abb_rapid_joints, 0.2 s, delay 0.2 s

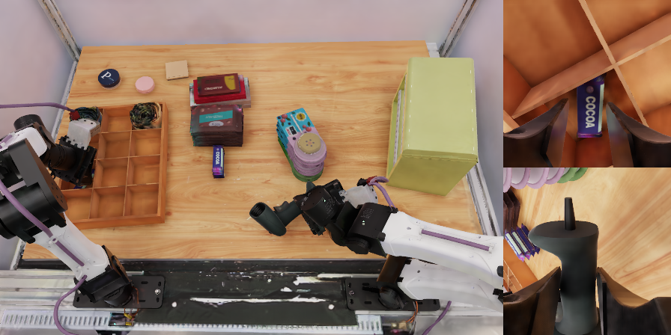R joints 58 56 26 -25 31 108, 186 -114 83, 70 16 -70, -58 -44 -68, 35. L joints 31 99 58 -36 19 55, 291 448 26, 36 -17 -92, -43 -90 0, 38. Camera -187 -27 936, 48 3 -88, 1 -100 -3
T_ROB_R: MoveAbsJ [58.4,55.8,26.2,-24.9,31.2,107.5], vmax, fine, tool0;
T_ROB_R: g_MoveTo 35.0;
T_ROB_L: MoveAbsJ [31.5,98.7,58.2,-35.8,19.5,54.7], vmax, fine, tool0;
T_ROB_L: g_MoveTo 37.6;

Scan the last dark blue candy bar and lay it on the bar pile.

T_ROB_R: g_MoveTo 0.0;
T_ROB_L: MoveAbsJ [31.2,97.9,57.6,-35.8,19.1,54.5], vmax, fine, tool0;
T_ROB_L: g_MoveTo 18.9;
